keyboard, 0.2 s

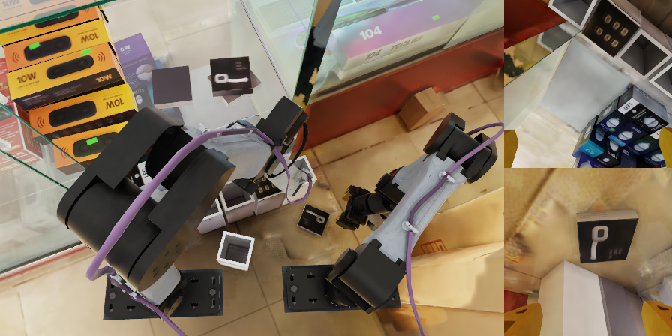R 292 1018 225, -38 92 8, -40 -9 -91, 63. L 34 699 266, 6 94 33, -57 30 -77, 93. Camera 1156, 2 94 33, 100 -2 0

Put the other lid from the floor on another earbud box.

R> a8 f15 s6 z30 L> a5 r7 s1 q4 l2
